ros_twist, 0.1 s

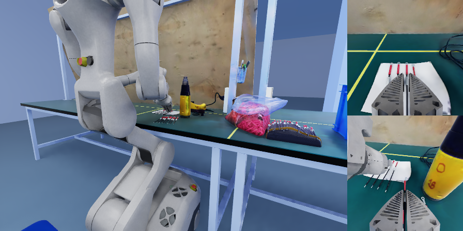R 545 23 50, 74 16 -66, 21 -98 0, 6. L 692 137 34, 76 2 -65, 3 -100 0, 15. Camera -435 -601 253, 84 50 -20, 51 -86 0

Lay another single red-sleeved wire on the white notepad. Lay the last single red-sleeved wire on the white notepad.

right_twist: {linear: {x: 0.120, y: 0.058, z: -0.013}, angular: {x: -0.04, y: 0.02, z: -0.08}}
right_gripper: {position: 0.000}
left_twist: {linear: {x: -0.061, y: 0.023, z: 0.094}, angular: {x: 0.00, y: 0.00, z: 0.00}}
left_gripper: {position: 0.016}
